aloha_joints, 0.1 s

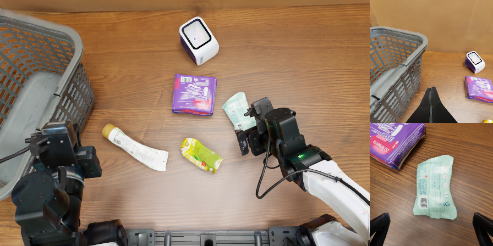R joints 22 73 29 -7 -1 0, 298 -126 85, 60 26 -75, 40 -92 0, 97. L joints 8 26 52 -44 2 1, 209 270 342, 95 8 -31, 9 -100 -1, 0. Camera 19 47 907, 34 2 -94, -1 -100 -3
[0.133, 0.459, 0.907, -0.774, 0.042, 0.021, 0.00, 0.389, 1.279, 0.511, -0.116, -0.017, 0.008, 0.95]

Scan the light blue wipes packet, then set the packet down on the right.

[0.140, 0.458, 0.908, -0.772, 0.038, 0.019, 0.00, 0.386, 1.332, 0.507, -0.061, -0.018, 0.006, 0.95]
